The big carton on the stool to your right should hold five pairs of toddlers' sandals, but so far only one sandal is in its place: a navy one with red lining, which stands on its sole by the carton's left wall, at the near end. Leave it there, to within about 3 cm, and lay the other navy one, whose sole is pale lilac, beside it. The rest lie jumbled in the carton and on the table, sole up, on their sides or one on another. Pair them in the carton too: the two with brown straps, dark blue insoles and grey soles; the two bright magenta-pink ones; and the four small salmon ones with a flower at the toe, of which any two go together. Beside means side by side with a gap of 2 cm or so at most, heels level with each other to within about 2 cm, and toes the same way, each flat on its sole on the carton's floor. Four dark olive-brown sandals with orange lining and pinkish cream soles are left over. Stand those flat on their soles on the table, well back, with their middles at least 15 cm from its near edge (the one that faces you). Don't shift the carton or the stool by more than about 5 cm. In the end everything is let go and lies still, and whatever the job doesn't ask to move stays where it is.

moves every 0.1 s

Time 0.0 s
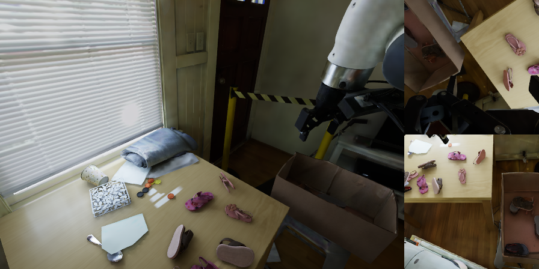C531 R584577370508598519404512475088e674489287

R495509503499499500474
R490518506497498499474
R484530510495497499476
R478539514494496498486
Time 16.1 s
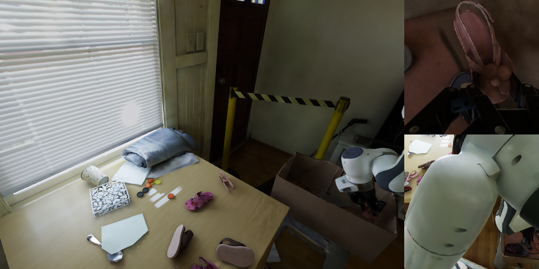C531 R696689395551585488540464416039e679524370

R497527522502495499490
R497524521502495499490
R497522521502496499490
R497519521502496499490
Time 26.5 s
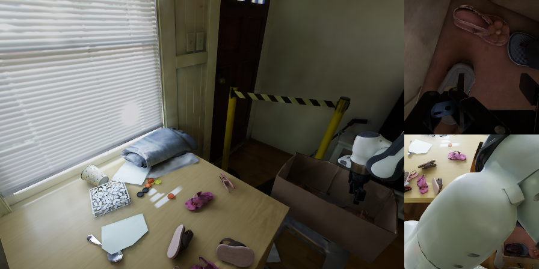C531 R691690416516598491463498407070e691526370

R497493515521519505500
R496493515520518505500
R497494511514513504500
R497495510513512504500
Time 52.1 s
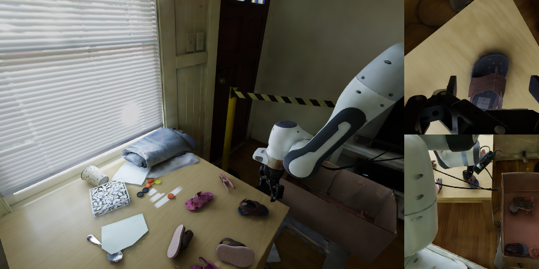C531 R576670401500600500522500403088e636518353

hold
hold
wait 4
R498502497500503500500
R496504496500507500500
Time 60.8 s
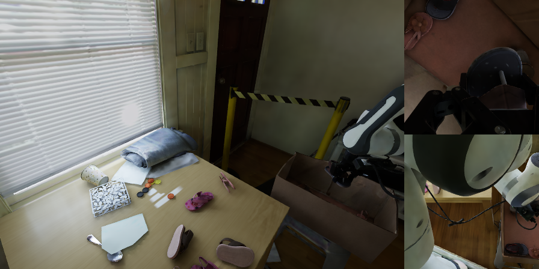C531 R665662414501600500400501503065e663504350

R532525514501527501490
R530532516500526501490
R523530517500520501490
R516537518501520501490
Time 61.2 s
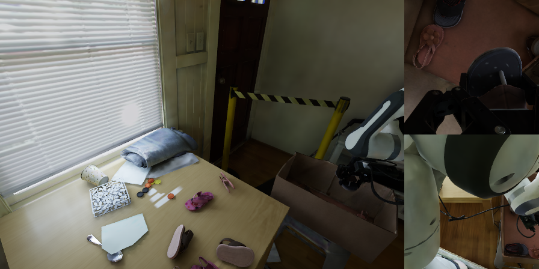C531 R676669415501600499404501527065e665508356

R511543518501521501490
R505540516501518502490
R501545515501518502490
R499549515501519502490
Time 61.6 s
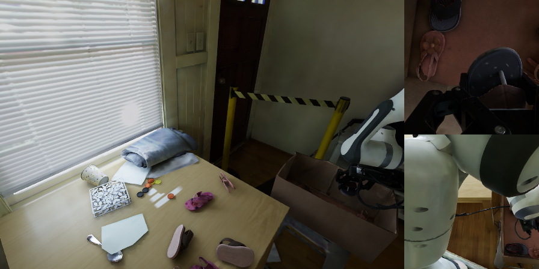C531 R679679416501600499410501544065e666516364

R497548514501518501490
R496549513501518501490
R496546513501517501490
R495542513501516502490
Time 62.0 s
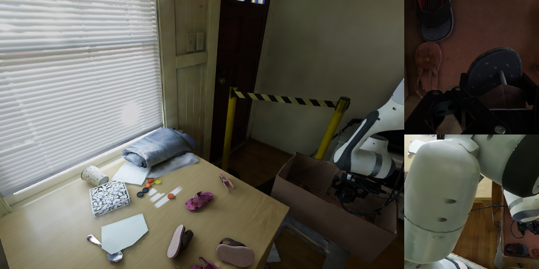C531 R679691416502600499419502559065e665526371

R496533513501512502490
R496528513501510502490
R496524512501509502490
R496521511501508502490
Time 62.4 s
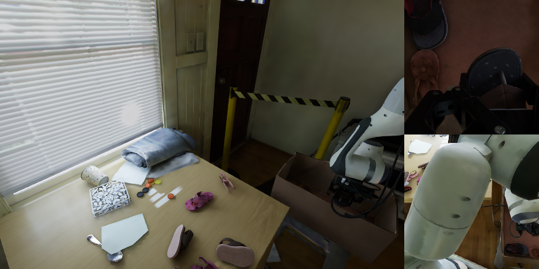C531 R679698417502600499425502566065e666532375

R495519510501507502490
R495518510501507502490
R495515509501506502490e508514507
R495514509501505502490e508514507
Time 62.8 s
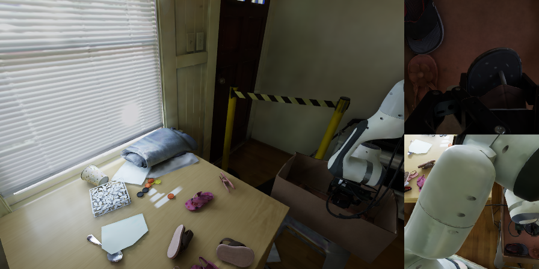C531 R679701417502600499428502570065e666536377

R496514509501505502490
R497514508501504502490
R496512508501503502490
R496510508
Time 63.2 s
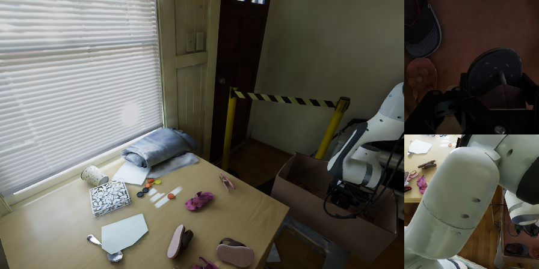C531 R679703417502600500431502572065e667537378

R496508508
R496507508
R496506508
R497505507
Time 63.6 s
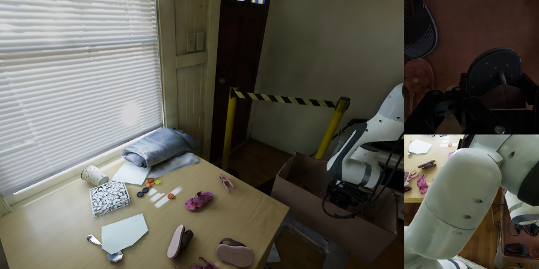C531 R678704419501600500431501573065e668538378

R498504504
R499503502
hold
hold
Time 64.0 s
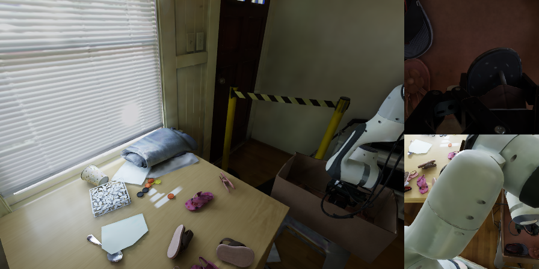C531 R678706420500600501432500573065e668540379

R499499498
R499498498
R499498498
R500498498
R500498498
R500498498
R500498498
R500498498
R500498498
R500498498
R500498498
R500498498
R500498499
R500498499
R500498500
R500498500
R502506503
R504515507
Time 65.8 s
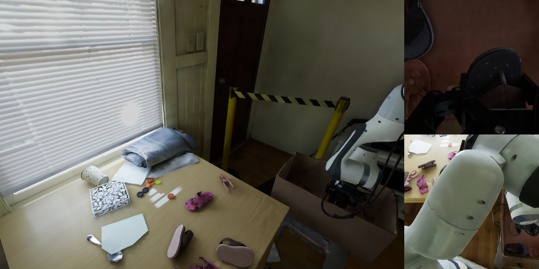C531 R678706419500600500431500573065e668540379

R507525509
R509533512
R508533512
R507535511
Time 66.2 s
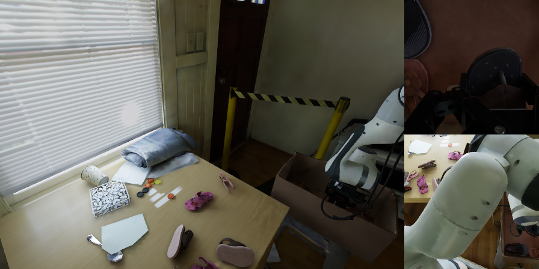C531 R679710420500600500432500573065e669544380

R505534510
R504529509
R503528508
R503527508
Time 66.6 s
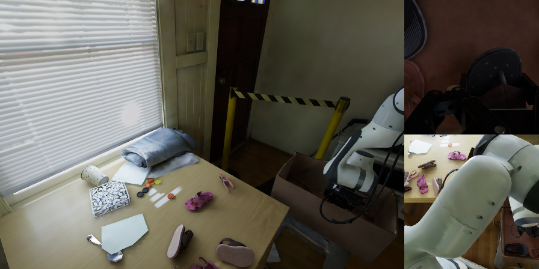C531 R680715421500600499432501573065e669548382

R503526507
R503525507
R502522506
R502521506
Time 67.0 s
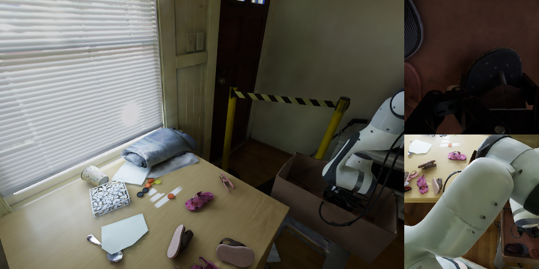C531 R680718422500600499432501573065e670552382

R502521506
R502522506
R502520505
R501518505
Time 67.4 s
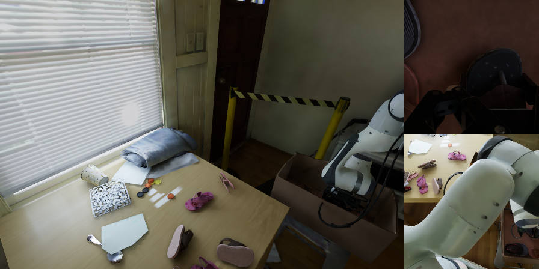C531 R680720422500600499432501573065e670553383

R501515505
R501514505
R501513505
R501513504
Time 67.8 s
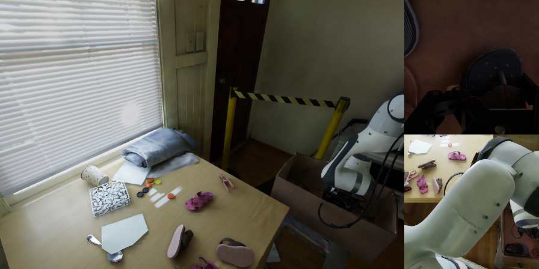C531 R680721422500600499432501573065e670555383

R501512503501500500518
R501509503501500500518
R501505503501500499518
R501502502501500499511
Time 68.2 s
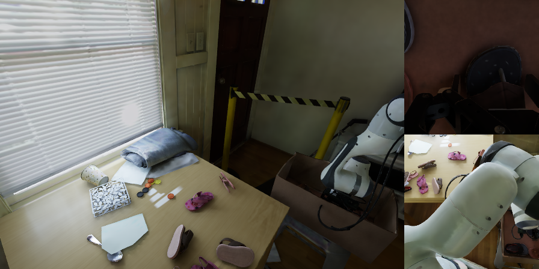C531 R681724423500600499431500573082e671557383

hold
hold
R499498499
R500498499
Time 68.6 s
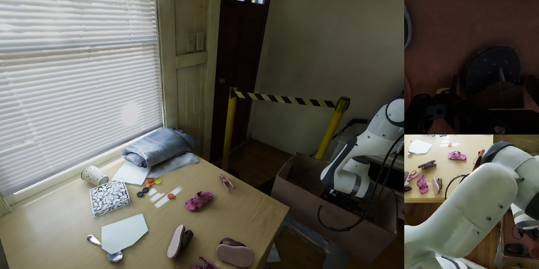C531 R681724423500600500431500573083e671558383

R500498499
R500498499
R500498498
R500498498
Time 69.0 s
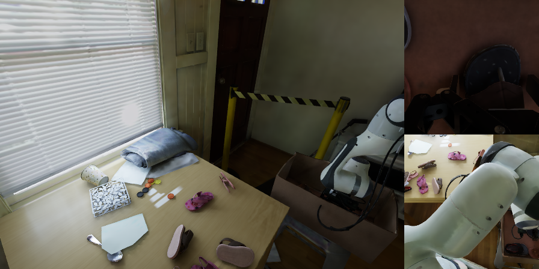C531 R680724423500600500432500573083e671558383

R500498498
R500498498
R500498498
R501498498
R501498499
R501498499
R501498500
R501498500
R501498500
R500498500
hold
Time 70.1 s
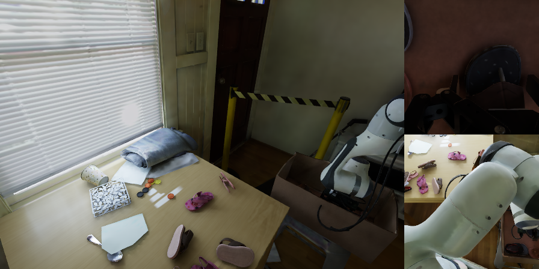C531 R681724423501600500432500573083e670557383

hold
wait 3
R500490500
R500480500
R497464501
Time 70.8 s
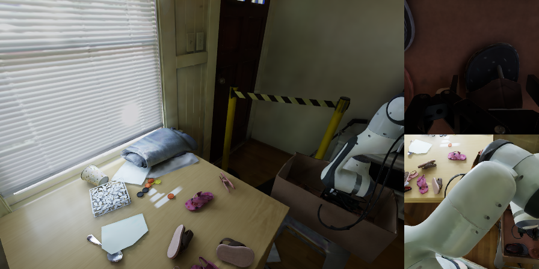C531 R681721423501600500432500573083e670555383

R493452501
R487451501499496501460
R482455499498491501460
R481463498497484501464
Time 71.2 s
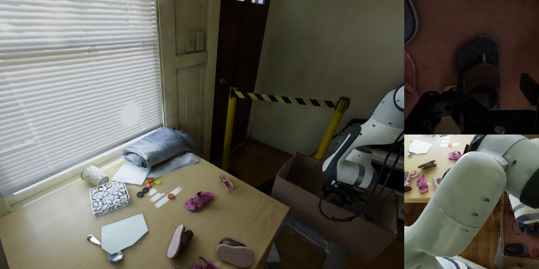C531 R677708426501600502429500570066e667544380

R482471498496478501473
R482475499496474501482
R483477501496472501491
R481476503496471501500
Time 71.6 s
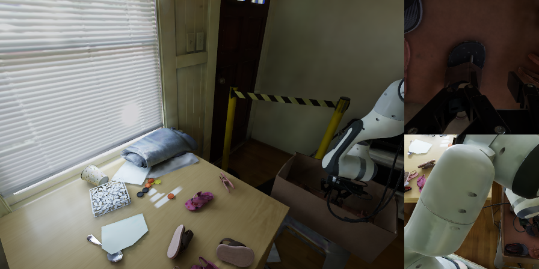C531 R671701426501600500414501551043e663537377

R479475504496471501500
R478475505496471501500
R477476506496471501500
R477478506496470501500
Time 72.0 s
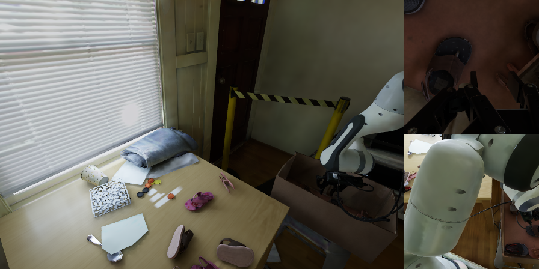C531 R664695428501600497403502526043e660532374

R478479507496470501500
R477481508496470501500
R477483509497471501500
R474485512497471501500
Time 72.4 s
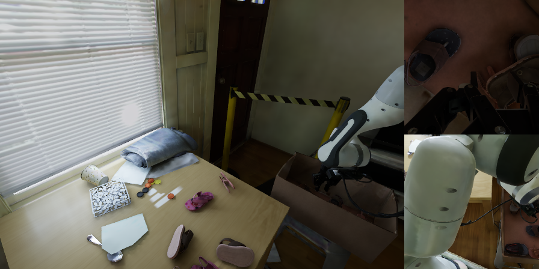C531 R657689428502600495400502498043e658528371

R471486514497471502500
R468489516496470502500
R466492517496470503500
R466495518496471503500
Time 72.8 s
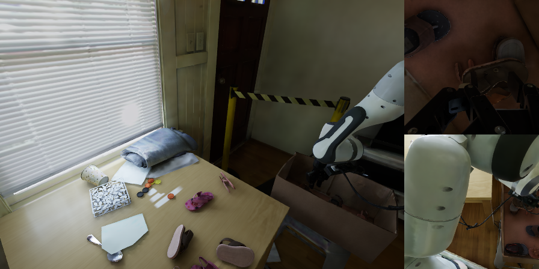C531 R648686430503600492404501471043e656527370

R467498517497472503500
R476500515498479502500
R479503515498481502500
R482505514498483502500e503512508
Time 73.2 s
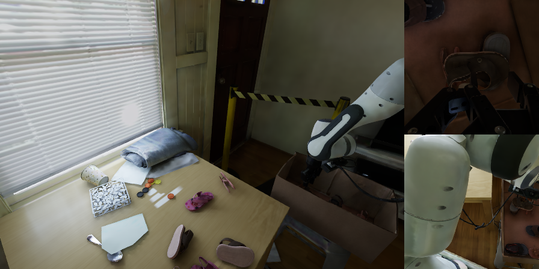C531 R640684432503600491412499452043e655527370

R483506514498484502500
R486507513498488502500
R488508513498490502500
R489508513498490503500
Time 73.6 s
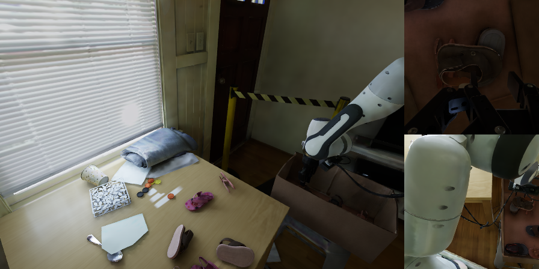C531 R637683433504599491418498443043e654527370

R489508514498490503500
R490508513498491503500
R491508513498492502500
R491508513498492502500
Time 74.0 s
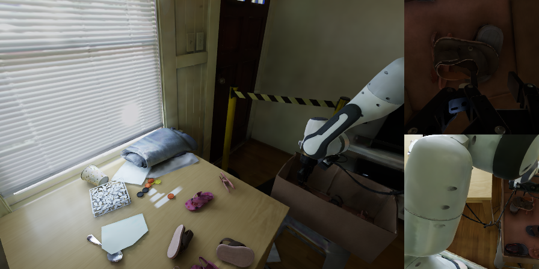C531 R634683434504599490422497437043e654528370

R492508512498494502500
R494508511499495502500
R496508511499496502500
R497508510499497502500
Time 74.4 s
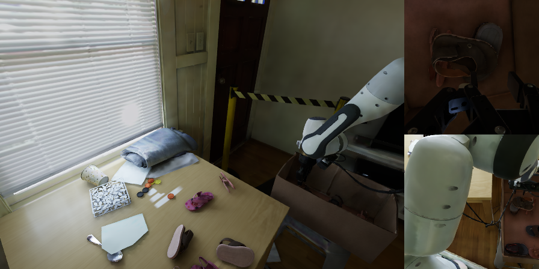C531 R633683434504599490424497435043e654529371

R497508510499497502500
R497508510499497502500
R498507509
R498505507
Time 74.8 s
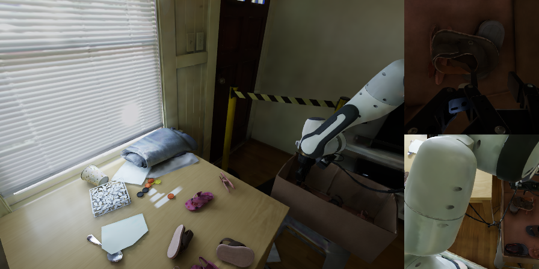C531 R633685436503599489425495434043e655531372

R499503505
R499501502
hold
R499498498
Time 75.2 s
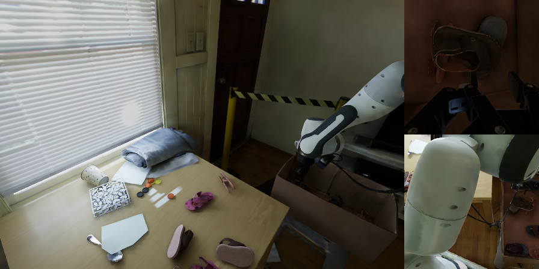C531 R633686437503599489426495433043e655532373

R500498498
R501498498
R501498498
R501498498
R501498498
R501498498
R501498498
R501498498
R501498498
R501498498
R501498498
R501498499
R501498500
R500498500
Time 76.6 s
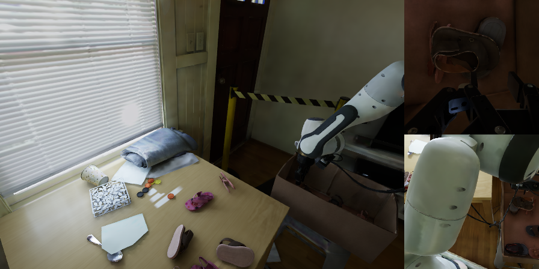C531 R633686437503599489426494433043e655532373

hold
hold
hold
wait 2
R501509500500501498500
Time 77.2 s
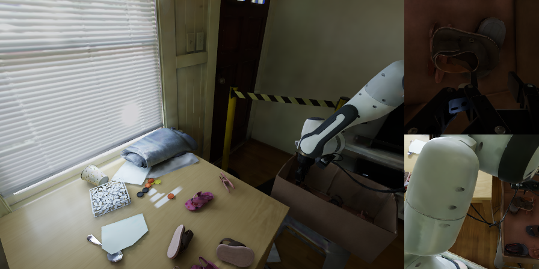C531 R633685437503599489426495433043e655532372

R501518500499501497500
R502529500499500496500
R501538500499500495500
R500541503499500496500
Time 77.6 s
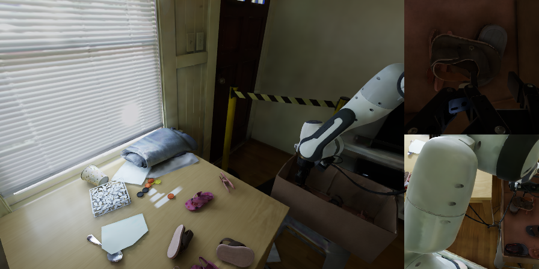C531 R634688435506599488425497433043e653533373

R499541506
R499538509
R499535510
R499529511
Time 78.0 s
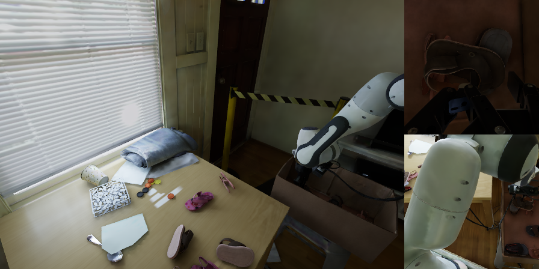C531 R635697433509599486425497433043e651540375

R498527510
R497525510
R497524509
R497523509
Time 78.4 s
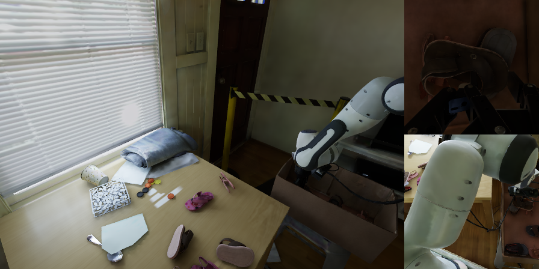C531 R635700433509598485425497433043e650543376

R497520509
R497520509
R497521509
R497522508
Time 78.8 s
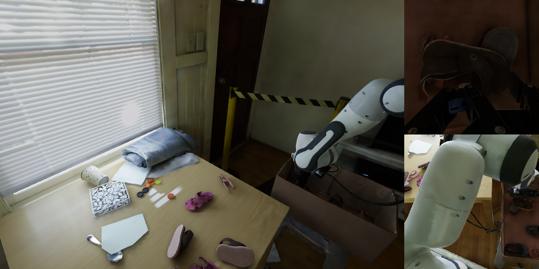C531 R635702433509599486425497433043e650544377

R497521508
R497521508
R497521508
R497521507
R497521507
R497520507
R497520507502500501460
R497520507502500501460
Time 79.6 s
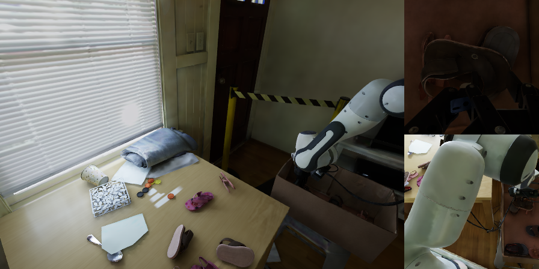C531 R635702434510599486425498433035e650545377

R497521506502500501460
R497520505502500501470
R496519503501500501479
R494519500501500501488
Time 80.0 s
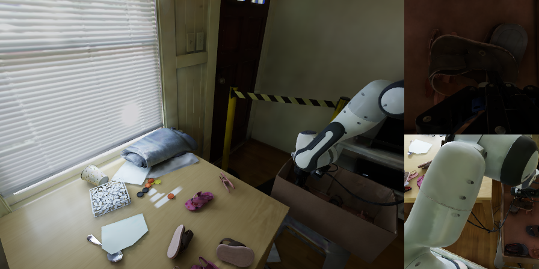C531 R636703436510599487426499433002e650545377

R493519498
R495519497
R496518497
R496518497
R496518497
R496518497
R496518497
R496518497
R496518497
R496518497
R496518497
R496518497
R496518497
R496518497
R496518497
R496518497
R496508497
R496498497
R498485497500499501500
R500472497500497502500
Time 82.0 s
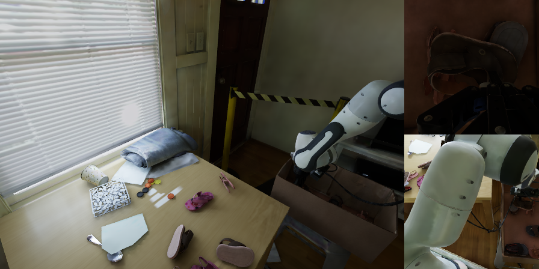C531 R635702436510599488426499433000e650545377

R501472497500490503540
R502473496499482504540
R503477495499477506540
R504482495499474506540
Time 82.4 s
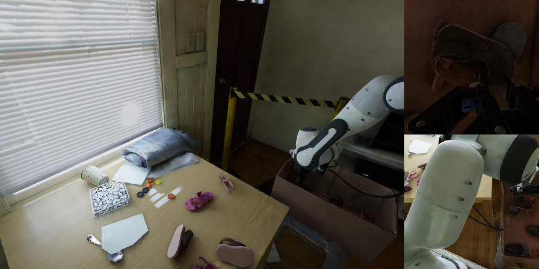C531 R635698437510599490437498422025e652542376

R505484496499473507540
R505485496500473507540
R504485497500472507540
R504485497500472506540
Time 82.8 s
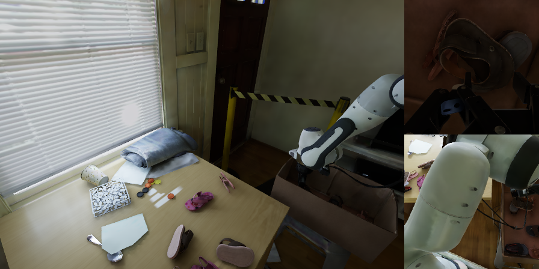C531 R636697437508599491460495409060e656540377

R504485497501472506533
R504485498501472506524
R505485498501472506516
R506485498501472506507
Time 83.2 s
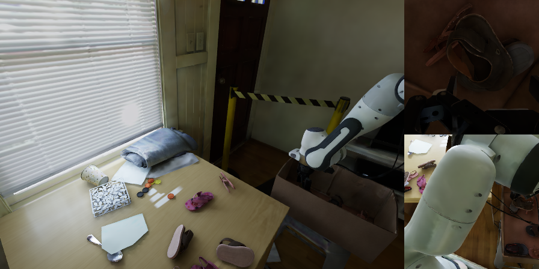C531 R637697437506600494486494401088e660540377

R506485498501472505500
R506485499501472505500
R505485499502472505500
R505485499502472505500
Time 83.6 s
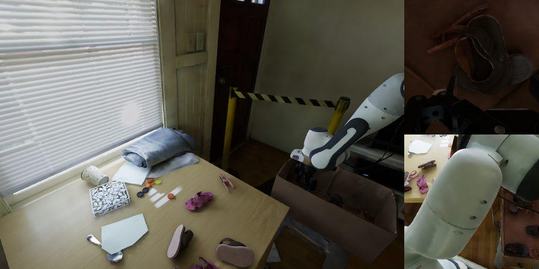C531 R639696437504600496513495401088e665539378

R505485499502472505500
R505485499502472504500
R505485499502473504500
R505485500502475504500
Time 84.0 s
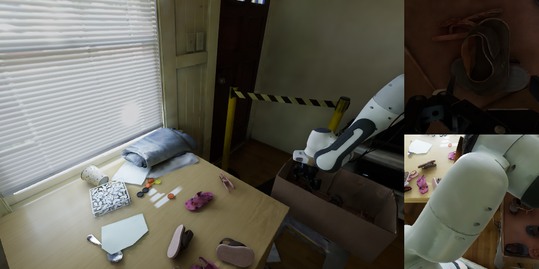C531 R640696437502600498539497408088e669539378

R504485500502479503500
R504485500502482503500
R503485499502486503500
R502486499502488502500
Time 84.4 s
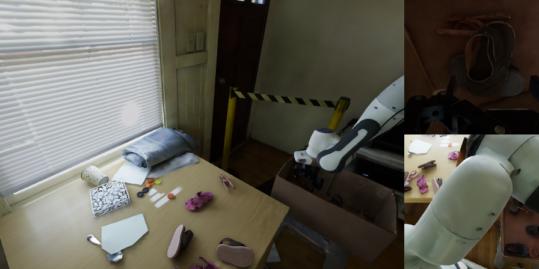C531 R640696437501600499553499416088e672539378

R502486499502492502500
R502486499501494502500e511489495
R502486500501496502500
R503486500501497502500
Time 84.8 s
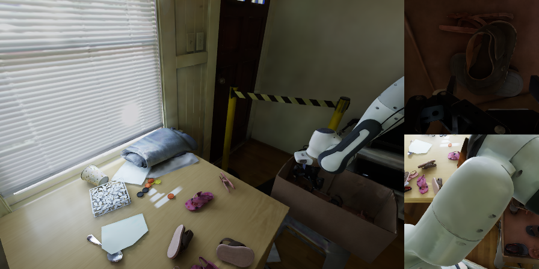C531 R640695437500600500557500418088e673538378

R504487500
R503487499
R502488499
R502491499
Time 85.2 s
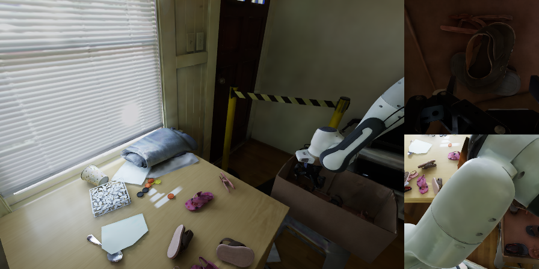C531 R641693437499600500558501419088e674537378

R501495499
hold
hold
R499502501
